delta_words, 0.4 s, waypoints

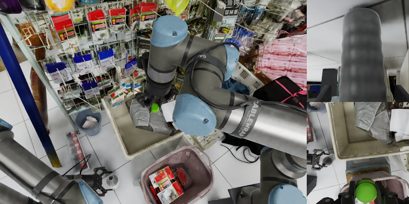R 54 540 323, 0 100 0, 94 0 34, 32. L -131 1117 155, 87 47 12, -14 0 99, 88. Camera 1239, 8 84 53, 100 -9 0

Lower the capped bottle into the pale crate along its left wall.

R right 0 close 32 L right 4 down 2 tipaway 0
